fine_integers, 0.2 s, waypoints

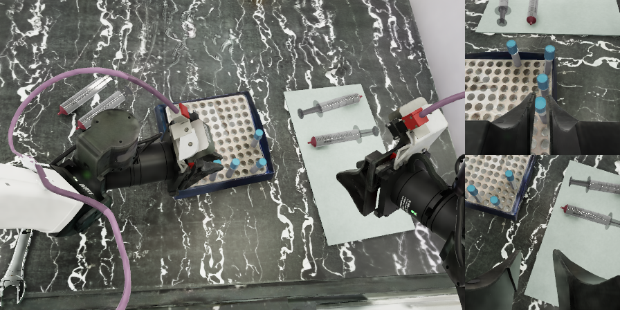R 257 -243 166, 73 46 -51, 53 -85 -1, 37. L 287 -46 88, 30 -93 -19, -95 -30 -4, 14. Camera 23 15 703, 41 -13 -90, 1 -99 14
25671,-24278,16553,-24138,-6824,-13759,3657,28737,-4588,8771,15807,-12018,13403,1367

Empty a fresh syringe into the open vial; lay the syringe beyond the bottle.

25658,-24240,16595,-24196,-6888,-13827,3642,26926,-2872,4369,16798,-12133,12254,0
